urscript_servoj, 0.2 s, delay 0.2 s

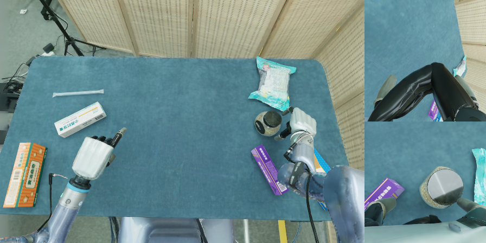R joints 80 -69 -28 -91 12 48 3, 492 -381 129, 14 34 -93, 92 -39 0, 88, tips -11 79 128, -25 156 134, -25 77 86, -40 78 73, -56 70 69. L joints -29 -84 -3 -101 88 87 43, 392 163 218, 52 -43 -74, 59 -44 68, 96, tips 11 69 133, 25 153 141, 32 71 98, 44 75 81, 57 70 67. Camera 233 -34 850, 35 0 -94, 2 -100 0
servoj([1.3995, -1.2008, -0.4893, -1.5824, 0.2091, 0.8313, 0.0464]) # right
rq_move(39) # right
set_thumb([-0.011, 0.079, 0.128]) # right
set_index([-0.025, 0.156, 0.134]) # right
set_middle([-0.025, 0.077, 0.086]) # right
set_ring([-0.040, 0.078, 0.073]) # right
set_little([-0.056, 0.070, 0.069]) # right
servoj([-0.5147, -1.4713, -0.0598, -1.7620, 1.5318, 1.5184, 0.7571]) # left
rq_move(15) # left
set_thumb([0.011, 0.069, 0.133]) # left
set_index([0.025, 0.153, 0.141]) # left
set_middle([0.032, 0.071, 0.098]) # left
set_ring([0.044, 0.075, 0.081]) # left
set_little([0.057, 0.070, 0.067]) # left

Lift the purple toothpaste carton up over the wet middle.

servoj([1.5190, -1.3379, -0.3440, -1.8832, 0.8070, 1.2599, 0.1931]) # right
rq_move(71) # right
set_thumb([-0.010, 0.083, 0.126]) # right
set_index([-0.025, 0.151, 0.135]) # right
rq_move(0) # left
